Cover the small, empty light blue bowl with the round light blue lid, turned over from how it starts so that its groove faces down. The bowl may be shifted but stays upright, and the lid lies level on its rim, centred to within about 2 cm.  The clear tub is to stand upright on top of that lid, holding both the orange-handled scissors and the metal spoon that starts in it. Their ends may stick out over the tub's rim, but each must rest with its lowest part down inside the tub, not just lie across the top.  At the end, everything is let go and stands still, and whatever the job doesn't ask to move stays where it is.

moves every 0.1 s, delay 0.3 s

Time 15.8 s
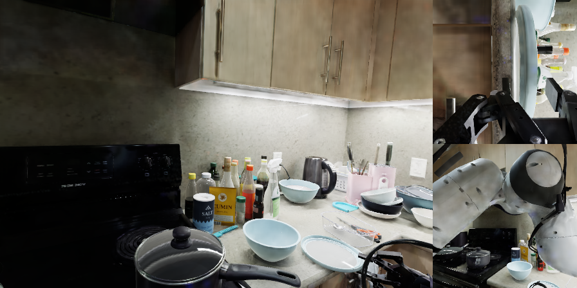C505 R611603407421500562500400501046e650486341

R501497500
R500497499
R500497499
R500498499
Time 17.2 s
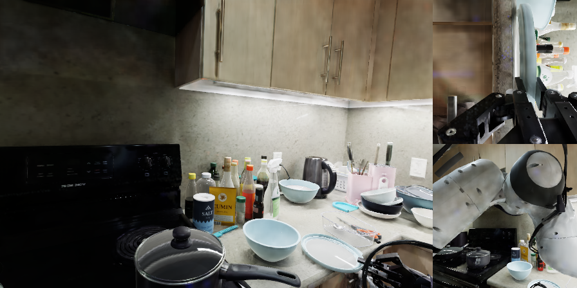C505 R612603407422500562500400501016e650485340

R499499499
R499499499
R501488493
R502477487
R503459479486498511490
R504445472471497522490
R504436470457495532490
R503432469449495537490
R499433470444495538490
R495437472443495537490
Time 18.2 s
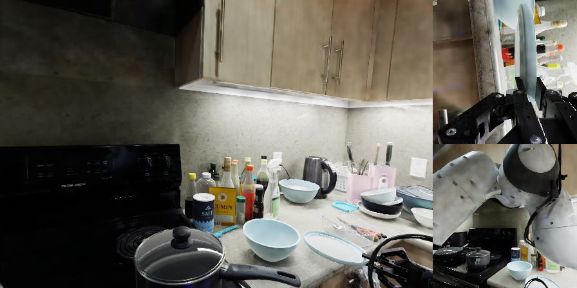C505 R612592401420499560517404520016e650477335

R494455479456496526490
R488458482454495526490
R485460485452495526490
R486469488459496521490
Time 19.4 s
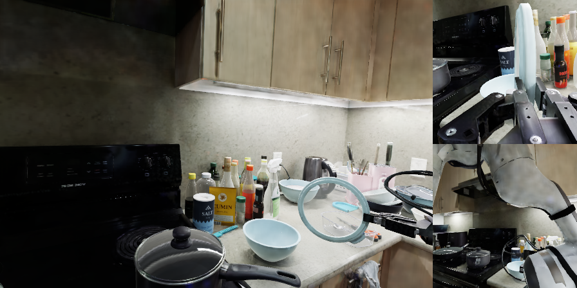C505 R597556392413499549546529584016e640451307

R451529538435496529490
R455539538436497528490
R458546537437498527490
R467546531455499518490
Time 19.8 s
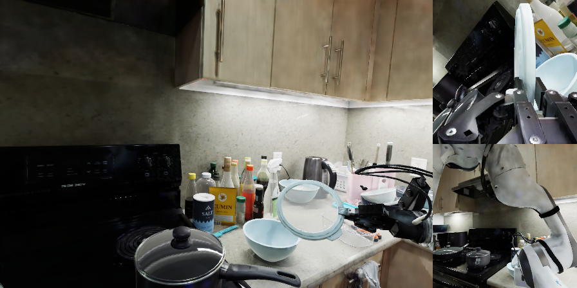C505 R581558397410501543525583550016e636452310

R474542526472500511490
R485530521485501505490
R492520517492501502490
R496511515495501500490
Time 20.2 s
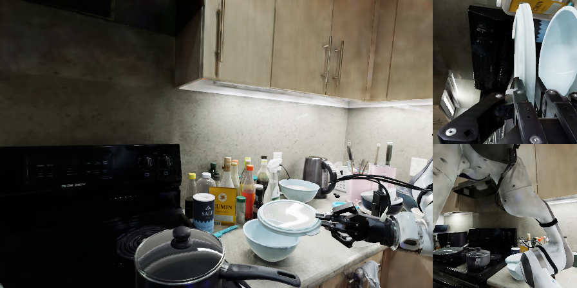C505 R571568402408502540504600506016e634459320

R497506514496501500490
R497504513496501499490
R497504512497501499490
R497505509
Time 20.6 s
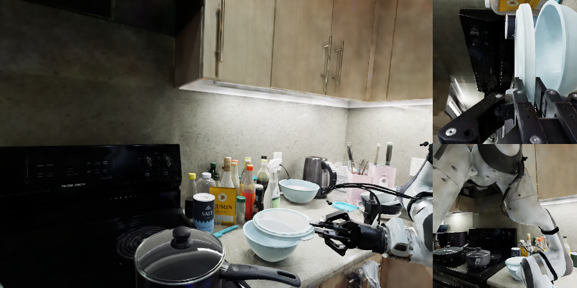C505 R569572403408502540502600501016e633462325

R497505506
R498504503
R500503501
hold
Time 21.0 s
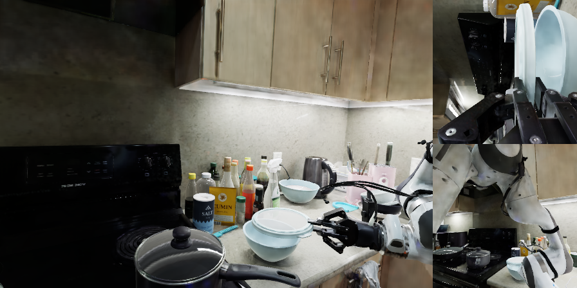C505 R569572406409503540503600499016e633463325

hold
hold
hold
hold
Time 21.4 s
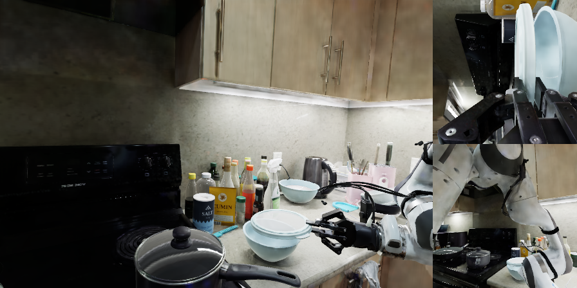C505 R568573406409504540503600498016e633464326

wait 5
R500507500501500504490
R499516500502500507490
R497523501503500510490
R496527502504500511490
R494525504504500509490
R493519506504500507490
R493510505504500505490
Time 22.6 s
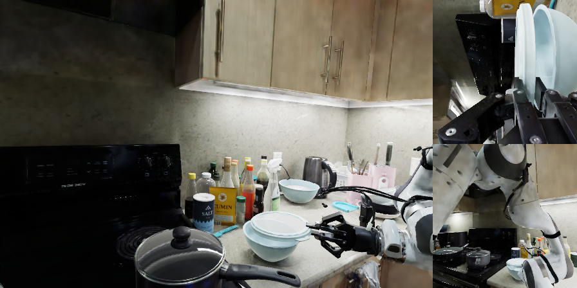C505 R568577406408500540499600498016e634467330

R494503504504500504490
R496501502503500502490
R497501500503500502490
R497501499503500502490
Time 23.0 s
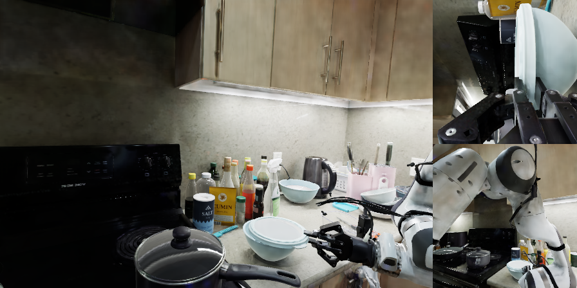C505 R567582407409495540494600499016e635473335

R497501498503500502490
R497501498502500502490
hold
hold
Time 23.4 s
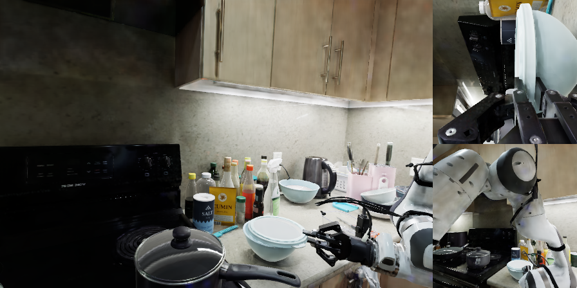C505 R567582408409495540494600500016e635474336

hold
hold
hold
hold
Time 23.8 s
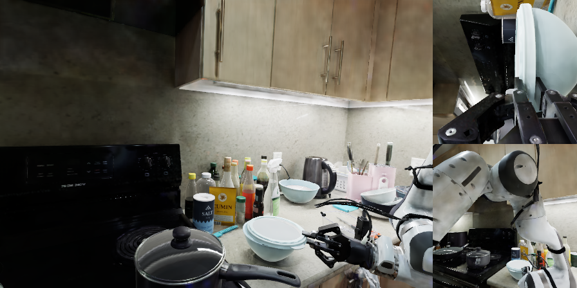C505 R566582407409493540493600501016e635475336

R501499500500500500514
R501499500500500500514
R500499500500500500514
R500500499500500500507
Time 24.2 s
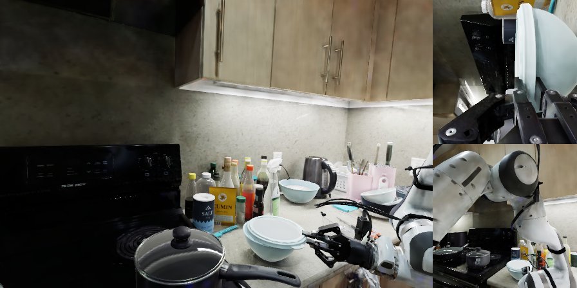C505 R566582407409493540492600501016e635475337

R500500499
hold
hold
hold
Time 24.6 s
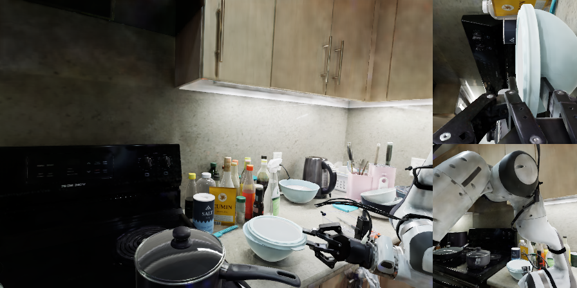C505 R566582408409492540492600502030e635475336

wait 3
R507501496
R513501493
R518499491
R521497488
R515488489
R509480490
R497480494
R489483496500497498500
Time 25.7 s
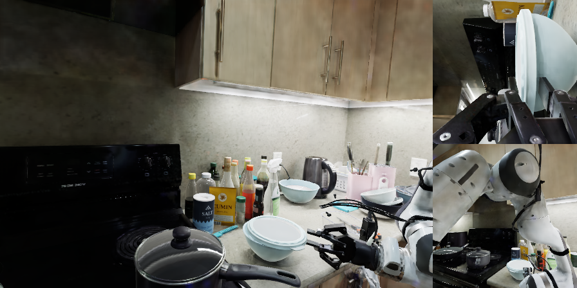C505 R571582407410492542491600501030e637475336

R484488498499497498500
R481494500498498498500
R485499500498499498500
R490501501497499498500
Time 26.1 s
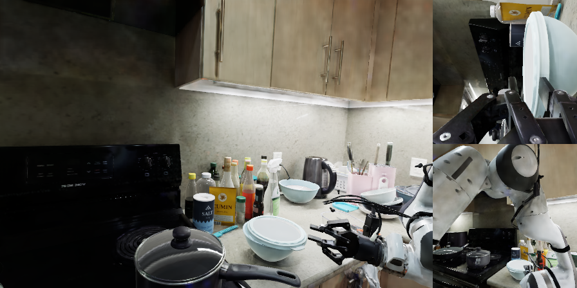C505 R570577407409490541491600504030e637473334

R495502501497500497500
R497503502497500497500
R498503502497500497500
R498503502497500497500
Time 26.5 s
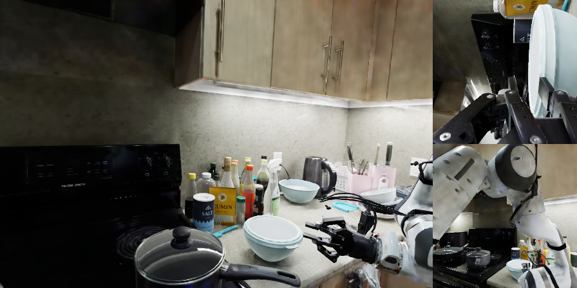C505 R567576407409489540490599504030e636472334

R498501502497500498500
R498500501
R498499501
hold
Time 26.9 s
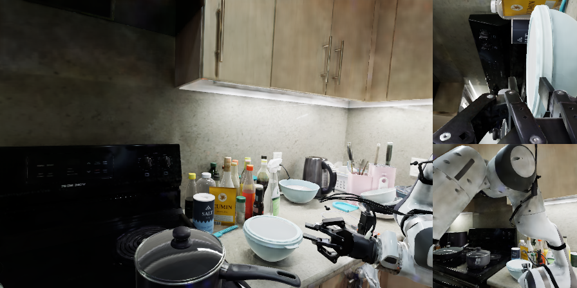C505 R567577407409491541492600503030e636472334

hold
R502501499
R502501499
R502501499
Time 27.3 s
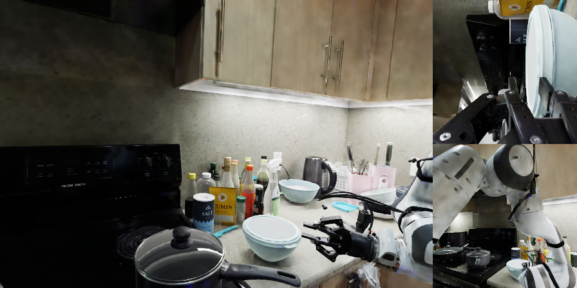C505 R566577407409493540492600501030e635471333

R501501499
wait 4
R508496496501500500514
R516492492501500500514
R532488497502499489512
R544483503504497479500
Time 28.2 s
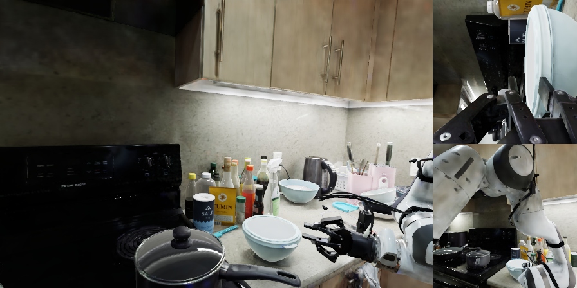C505 R567577407409493541493600501032e635470333

R549483514505495465500
R548483523505494456500
R544484528505493451500
R539486532506493450500
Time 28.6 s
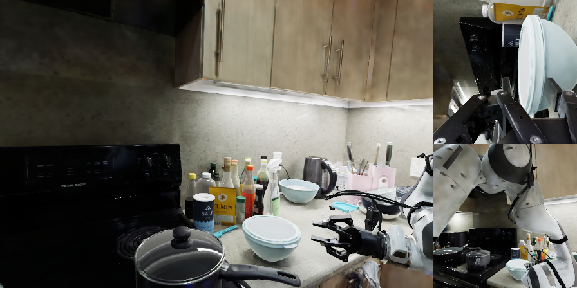C505 R578577409409506541508600503044e635465327

R539490534506493449500
R540495536506493449500
R543499538505493449500
R545500540506494450500
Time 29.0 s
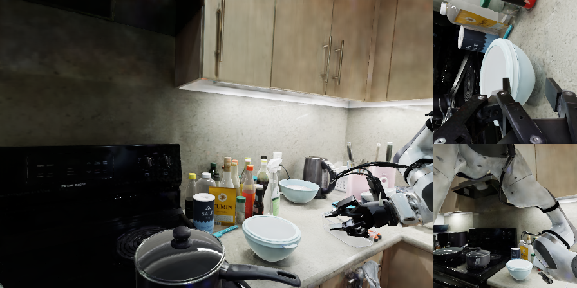C505 R592573418421548538555583510044e631455315

R544503542506494450500
R543507543506494450500
R535522543506494451500
R528537543506494453500
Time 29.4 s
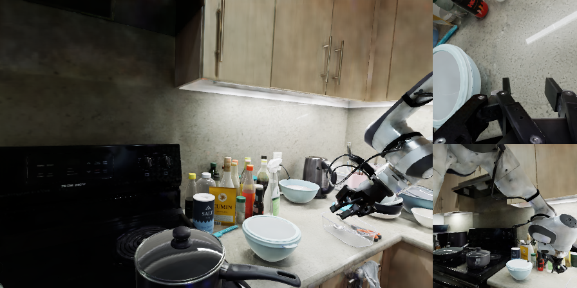C505 R605571427453580537588544518044e626452310

R516544536504495464500
R508545530503496473500
R505532524502497484500
R505519519502498490500e476521518
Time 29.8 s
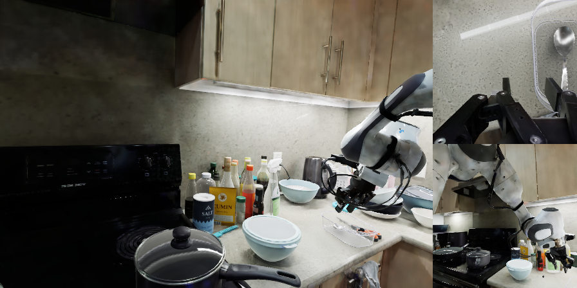C505 R614576436491591541597500523044e618456313

R506509515501498494500e486514511
R504504512501498496500
R501503510501498497500
R500505508500498498500
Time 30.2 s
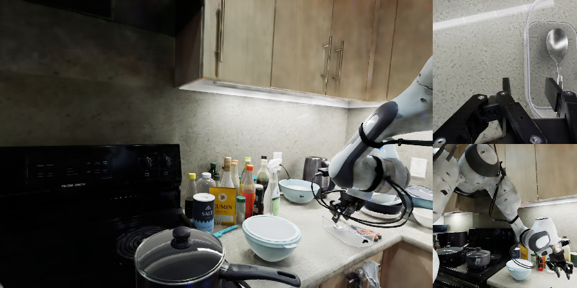C505 R615583439501591542596488524044e610461318

R500506507
R500506505
R500504503
R501502501
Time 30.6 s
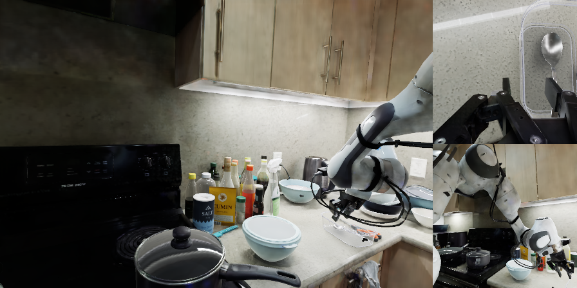C505 R615583441502590543596486524044e609462319

hold
R500498499
R500498498
R499498498
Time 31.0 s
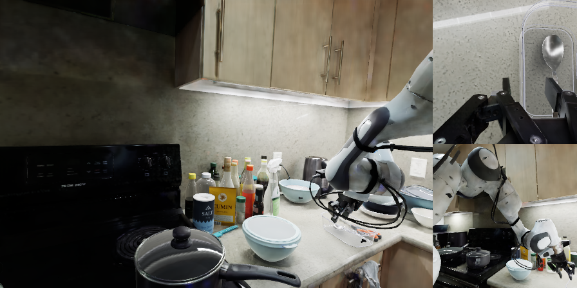C505 R616584442503590543596485525044e608464321

R499499497
R499499497
R499499497
R499499497
R499499497
R499505501
R499511504
R500518507
R500523511
R501527515e491523520
